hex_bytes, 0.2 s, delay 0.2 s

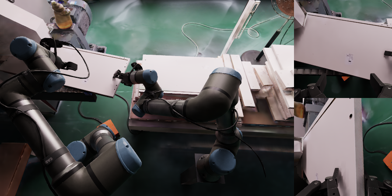R -201 856 665, -71 58 40, 57 81 -16, 45. L -417 644 567, -1 87 49, 100 3 -3, 88. Camera 1219, 0 86 52, 100 1 0

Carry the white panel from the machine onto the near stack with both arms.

7D48BB6E280B80D821F20800800800800800800000
